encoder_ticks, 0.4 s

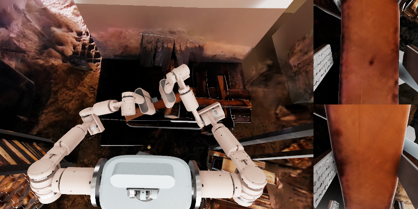R joints -36 103 64 -68 19 121 104, 449 -81 192, -2 4 -100, -93 -38 0, 63. L joints -134 -99 159 -98 -36 93 -16, 421 -14 199, 15 -38 -91, -93 -37 0, 82. Camera 76 -30 1238, 32 0 -95, 2 -100 1
1634,3223,2779,1271,2262,3420,3227,63,518,923,3860,937,1639,3104,1865,82

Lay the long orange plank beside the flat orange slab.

1634,3223,2779,1271,2262,3420,3227,21,469,917,3791,843,1581,3232,1829,82
